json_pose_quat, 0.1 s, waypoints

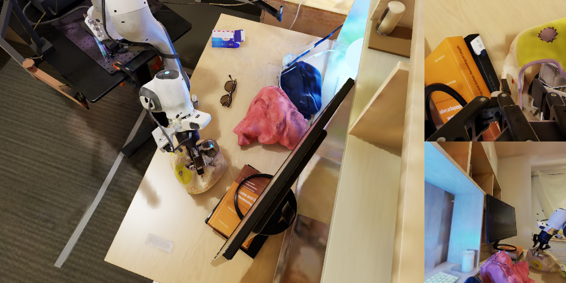R 751 -256 108, 53 -24 -81, -74 32 -58, 32. Camera 1074 -530 1138, -31 33 -89, 74 67 -1
{"arm": {"position": [0.751, -0.256, 0.108], "rotation": [0.166, -0.522, 0.796, -0.259], "gripper": 0.032}}

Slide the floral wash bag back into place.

{"arm": {"position": [0.752, -0.261, 0.112], "rotation": [0.172, -0.521, 0.794, -0.263]}}
